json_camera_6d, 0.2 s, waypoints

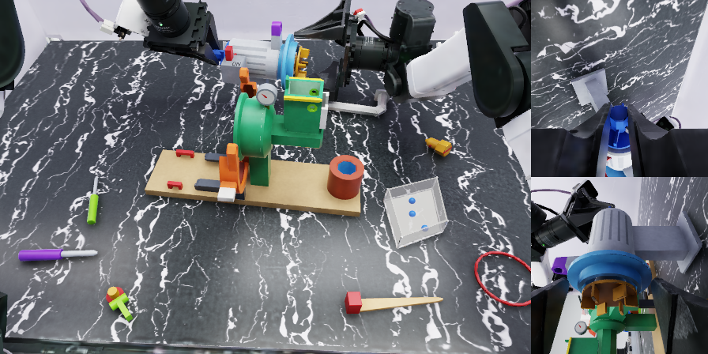R 63 -207 696, -98 -14 14, 2 66 75, 90. L -99 -217 704, 14 23 96, 18 -96 21, 18. Camera 483, -2 -67 -74
{"right": {"position": [0.063, -0.207, 0.696], "rotation": [0.198, -0.735, 0.648, 0.018, 0.664, 0.748], "gripper": 0.090}, "left": {"position": [-0.099, -0.217, 0.704], "rotation": [-0.974, -0.147, 0.173, 0.182, -0.961, 0.206], "gripper": 0.018}}

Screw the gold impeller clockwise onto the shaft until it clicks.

{"right": {"position": [0.063, -0.208, 0.693], "rotation": [0.189, -0.740, 0.646, 0.019, 0.660, 0.751], "gripper": 0.091}, "left": {"position": [-0.104, -0.223, 0.707], "rotation": [-0.978, -0.139, 0.156, 0.168, -0.967, 0.192], "gripper": 0.000}}
